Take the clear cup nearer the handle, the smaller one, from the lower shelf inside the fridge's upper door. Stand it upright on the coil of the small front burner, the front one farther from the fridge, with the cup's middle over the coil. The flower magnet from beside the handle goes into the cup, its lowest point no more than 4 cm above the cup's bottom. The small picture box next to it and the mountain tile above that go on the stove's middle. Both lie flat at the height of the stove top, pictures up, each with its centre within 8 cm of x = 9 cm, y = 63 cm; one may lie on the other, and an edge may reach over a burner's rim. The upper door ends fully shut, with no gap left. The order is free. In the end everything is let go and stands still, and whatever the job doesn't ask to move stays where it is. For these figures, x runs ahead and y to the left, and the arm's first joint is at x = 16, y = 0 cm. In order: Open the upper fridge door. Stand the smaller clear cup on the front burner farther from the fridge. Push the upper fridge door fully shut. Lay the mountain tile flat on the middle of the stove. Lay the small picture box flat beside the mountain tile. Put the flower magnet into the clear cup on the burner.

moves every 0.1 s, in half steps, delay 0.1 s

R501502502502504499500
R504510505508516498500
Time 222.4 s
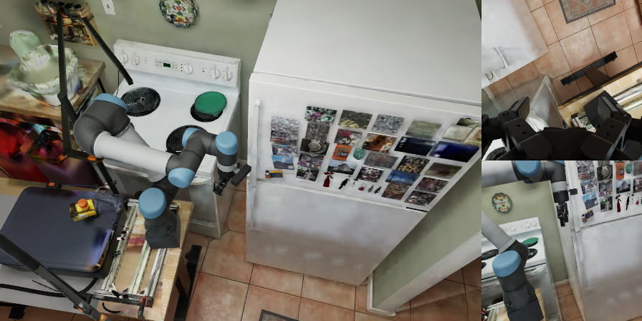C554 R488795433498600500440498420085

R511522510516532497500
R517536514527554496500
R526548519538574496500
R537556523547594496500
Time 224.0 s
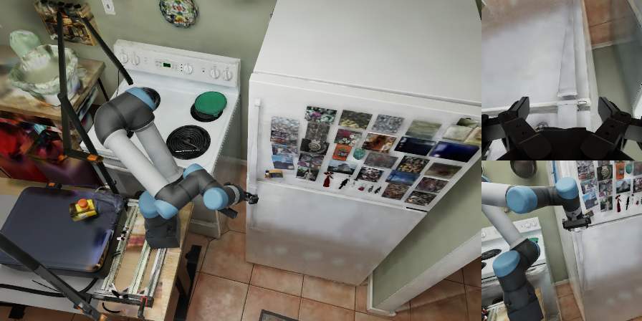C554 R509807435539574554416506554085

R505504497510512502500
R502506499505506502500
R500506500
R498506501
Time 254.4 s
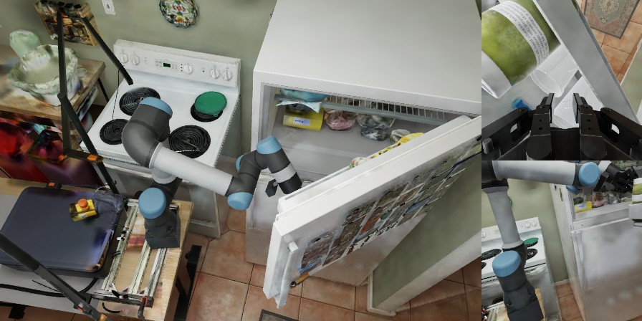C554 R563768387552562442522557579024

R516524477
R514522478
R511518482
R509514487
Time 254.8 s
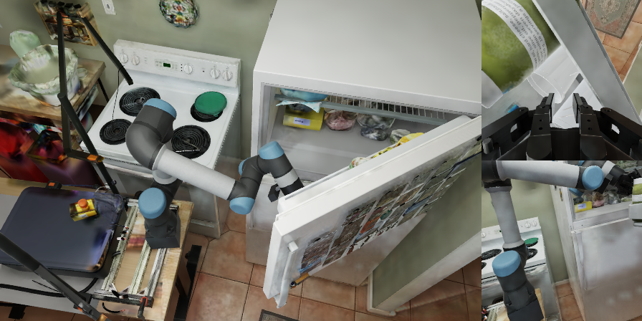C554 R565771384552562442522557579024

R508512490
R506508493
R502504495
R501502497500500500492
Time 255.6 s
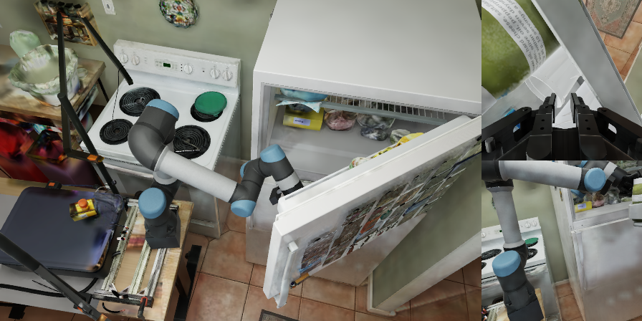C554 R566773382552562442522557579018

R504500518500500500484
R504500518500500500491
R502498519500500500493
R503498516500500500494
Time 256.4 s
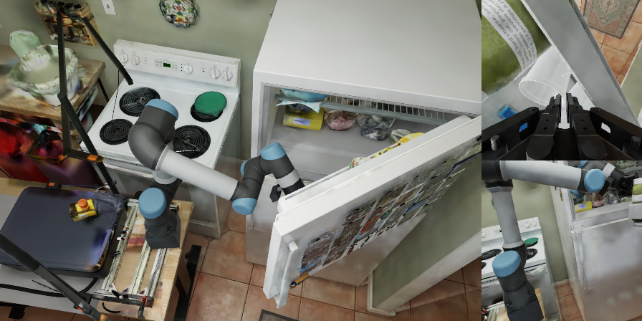C554 R566773385552562441522557579006

R494460525495500489494
R493454528494500487494
R492452530493500485494
R490452531493500485494
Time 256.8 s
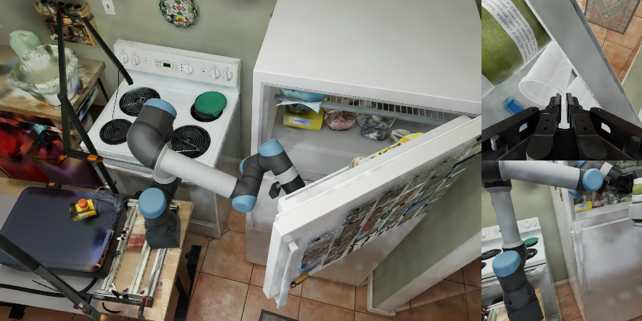C554 R566770387554559440524557578006

R490450531493500485494
R490450531493500485494
R489458525494500487494
R489458525494500487494
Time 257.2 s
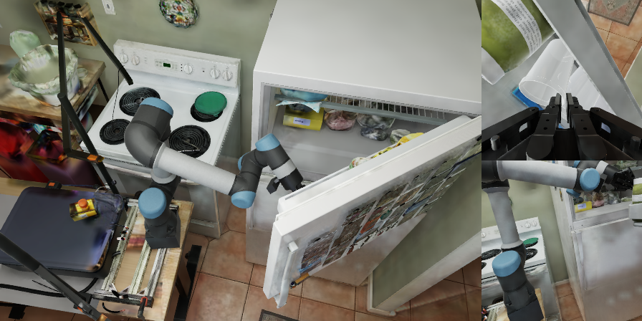C554 R565765391557554439527558577006

R489458525494500487494
R490456527494500487494
R489454529493500485494
R490452531493500485494
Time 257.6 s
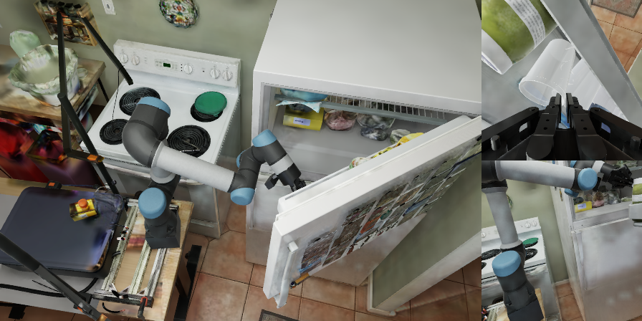C554 R564760393560550437530559575006

R490452531493500485494
R488450532492500486494
R489458525494500487494
R491470519496498491494
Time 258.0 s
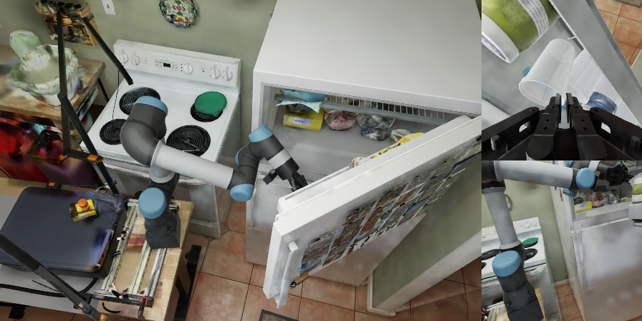C554 R563755396562545436533559574006

R492480512497498495494
R495486509
R496490506
R496492506
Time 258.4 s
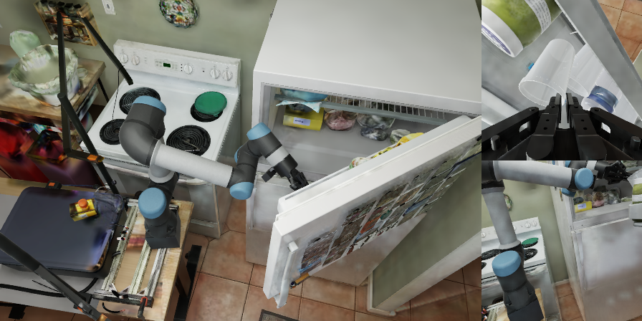C554 R563753397564542436534559573006

R498492505
R497494503
R499498503
hold
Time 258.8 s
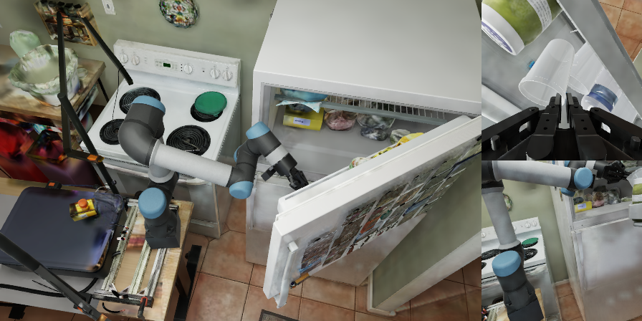C554 R562752398564542436534559573006

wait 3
R485498525503500503494
R450488569511500506494
R430484592514500507494
R438484581511500506494
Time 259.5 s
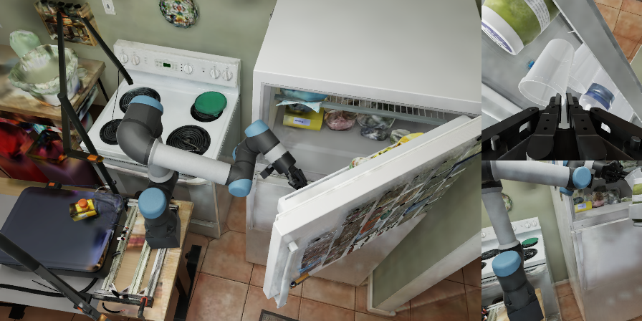C554 R561751401564544437533558574006

R454490558509500505494
R473494532
R485498516
R493498508
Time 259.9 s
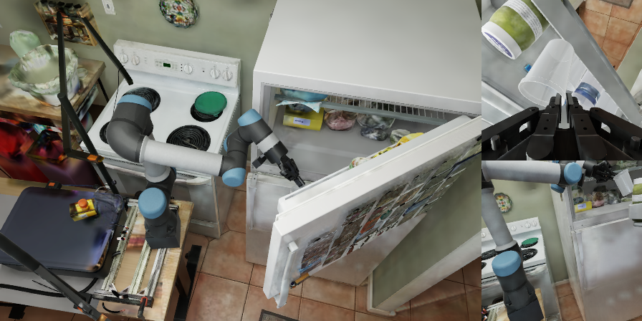C554 R554750409563547439532556576006

R496500502
hold
hold
hold
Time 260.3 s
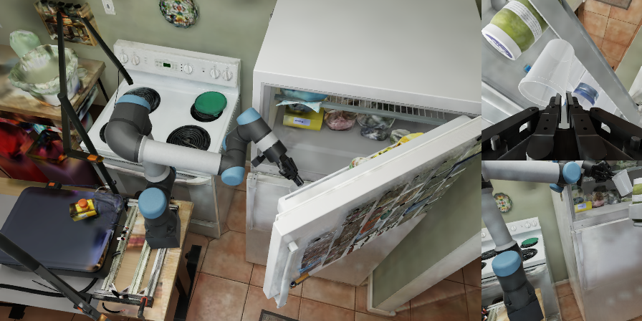C554 R554750410563548439532556577006

hold
R497510503501500502494
R488536512505498511494
R472578526512498521494
R448628544521496537494
R416676563531496549494
R378718580539498561494
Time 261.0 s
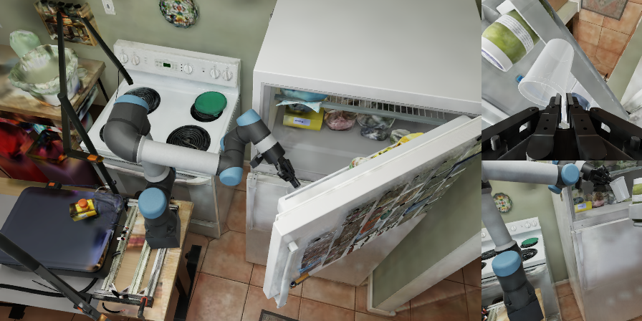C554 R551758413559556442527555579006

R394678566532498551494
R363698576536502558494
R329710583537504567494
R356668566529504555494
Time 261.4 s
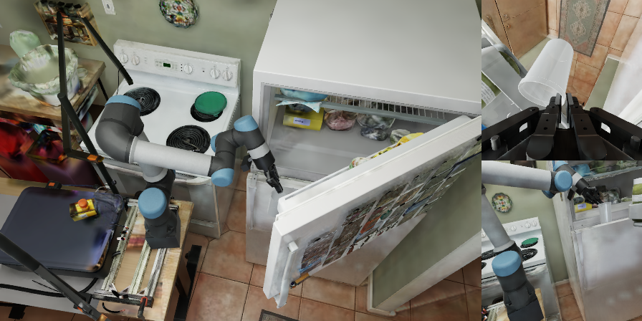C554 R537782421544576452514547587006

R319680576533508562494
R290682579533514566494
R327642564525512555494
R303642569525516559494
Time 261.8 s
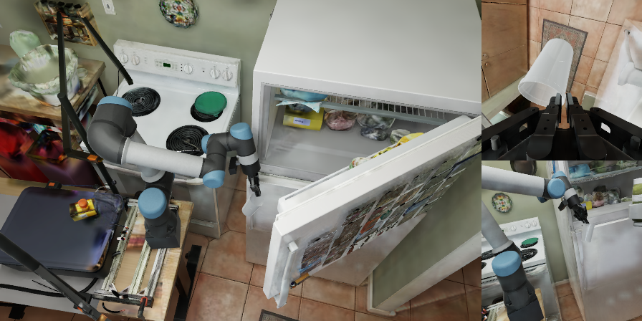C554 R516804430521590462506537593006

R293630566523516560494
R286620565523518560494
R300602559520518557494
R341576547516514543494
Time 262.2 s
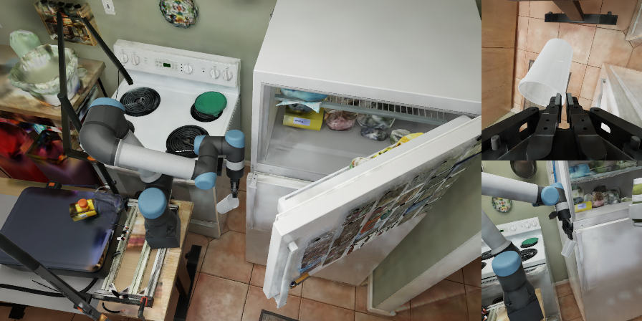C554 R492820438496596471504529596006

R393548531510510531494
R438526518506506517494
R467514511502502510494
R485506505
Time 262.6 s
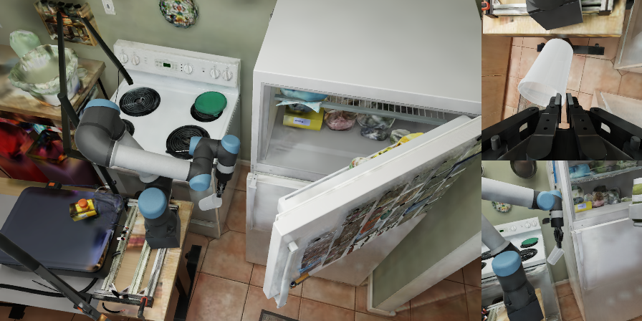C554 R477828442480595476505525597006

R493504503
hold
hold
hold
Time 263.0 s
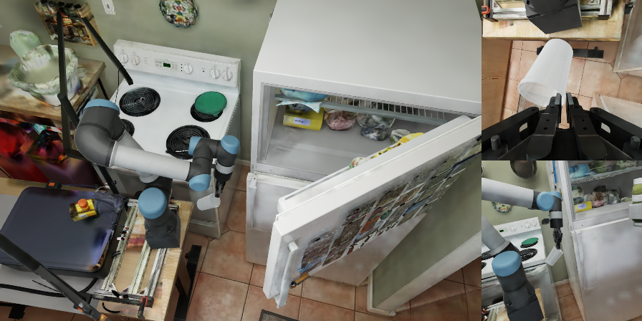C554 R476828443479595477505525597006

hold
R504502505501500497494
R514508520506502495494
R529516544513502490494
R545524574521502484494
R562532610529502478494
R574538647538500474494
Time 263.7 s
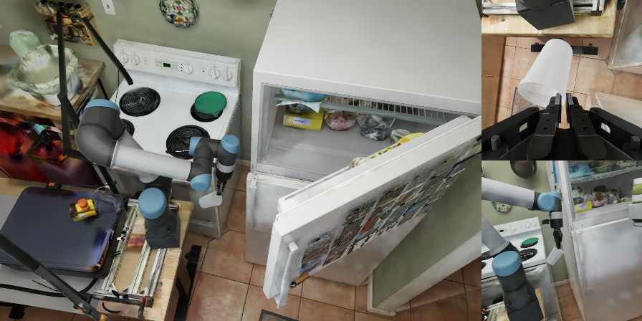C554 R478830447482597481506520598006

R582540683548500469494
R581538716557498467494
R574532748566494467494
R553520698555494475494
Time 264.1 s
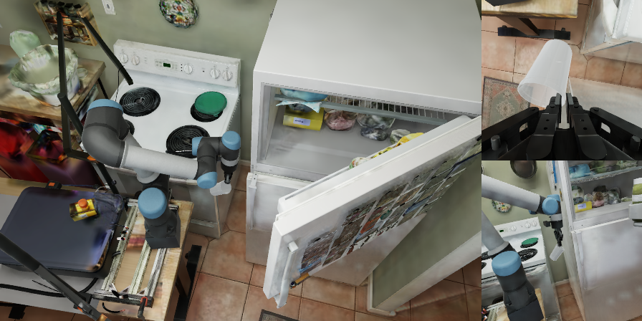C554 R488835468494600500507501600006

R539510715560492477494
R520498735566488481494
R499486767576482483494
R492486717562484487494
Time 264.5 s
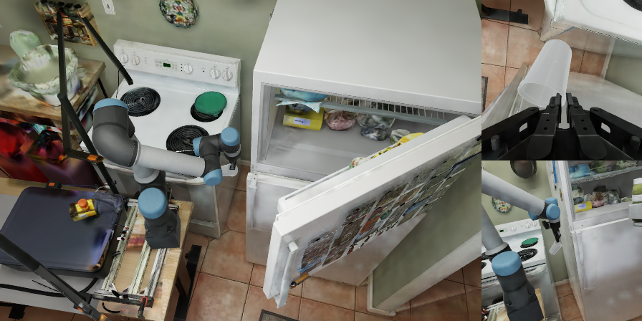C554 R493837495504597525503475597006

R466474729567480489494
R438462733572474493494
R406448746578468497494
R415454693564472499494
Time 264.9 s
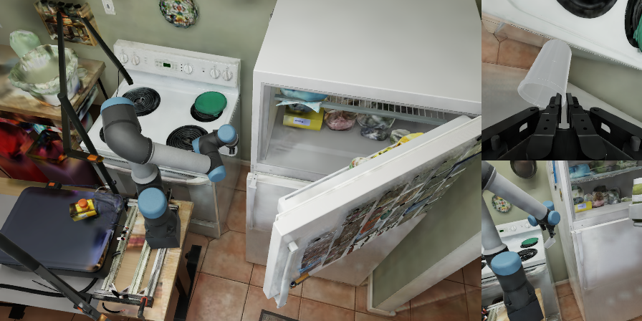C554 R490834524505585552493448585006

R388444688565468503494
R363438675564462506494
R333430669568456509494
R309424654569452512494
